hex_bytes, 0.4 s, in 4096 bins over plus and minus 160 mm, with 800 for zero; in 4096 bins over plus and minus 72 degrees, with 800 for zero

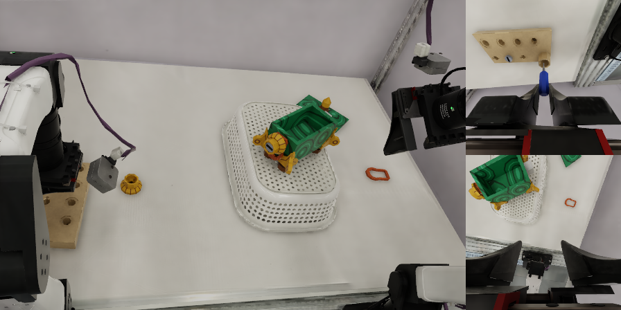R 413 464 537, -19 82 54, 94 0 33, 91. L -229 593 429, -1 100 0, 5 0 -100, 21. Camera 731, 14 71 69, 98 -19 0

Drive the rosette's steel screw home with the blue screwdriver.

80080080080080080000080B8388EA7E58037F5FFF
